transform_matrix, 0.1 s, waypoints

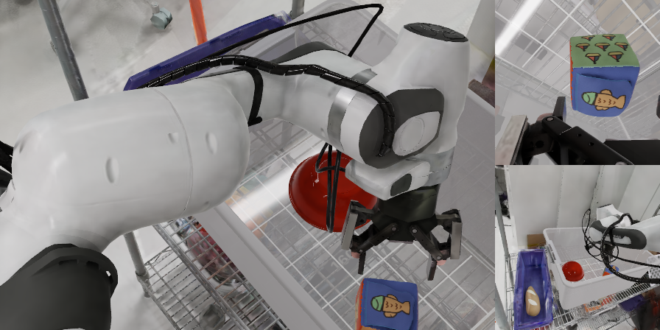R 724 -106 127, -25 -33 -91, 70 -71 6, 88. Camera 357 -255 907, 34 44 -83, 79 -61 0
matrix: 0.663 0.704 -0.253 0.724 0.626 -0.708 -0.327 -0.106 -0.409 0.058 -0.910 0.127; gripper: 0.088

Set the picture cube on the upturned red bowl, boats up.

matrix: 0.657 0.716 -0.238 0.731 0.645 -0.696 -0.314 -0.102 -0.390 0.053 -0.919 0.128
